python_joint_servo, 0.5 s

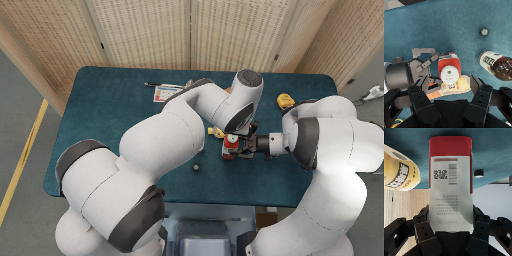R joints 2 23 -11 -143 81 101 -30, 401 -96 104, 4 95 -30, -100 4 0, 57. L joints -33 -3 -7 -130 -3 128 106, 389 -86 250, -1 -4 -100, 16 99 -4, 66. Camera -45 59 1135, 45 2 -89, 6 -100 1
right.servo_j([0.034, 0.394, -0.195, -2.492, 1.414, 1.763, -0.528])
right.gripper.move(0.057)
left.servo_j([-0.580, -0.047, -0.117, -2.270, -0.048, 2.236, 1.844])
left.gripper.move(0.066)

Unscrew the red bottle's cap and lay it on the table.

right.servo_j([0.029, 0.446, -0.186, -2.439, 1.417, 1.735, -0.530])
right.gripper.move(0.017)
left.servo_j([-0.575, 0.026, -0.110, -2.199, 0.006, 2.224, 1.866])
